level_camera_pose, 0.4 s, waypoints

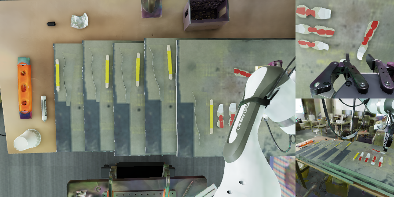R 407 890 -3, -2 100 0, -9 -1 100, 46. Camera 1046, 1 100 -6, 100 -1 0
R602722249498600500491499600046

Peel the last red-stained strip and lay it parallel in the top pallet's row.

R603725253500600500523500597046
